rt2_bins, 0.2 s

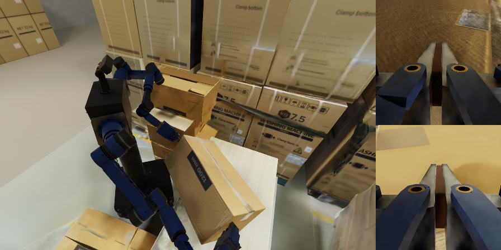R 455 -737 311, 52 52 -68, -72 -16 -67, 0. L 341 -177 304, 67 -27 -69, 74 22 63, 0. Camera 195 -957 1150, 18 73 -66, 97 -24 0

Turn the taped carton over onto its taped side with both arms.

0 119 127 131 128 130 129 255 124 129 130 130 128 128 255
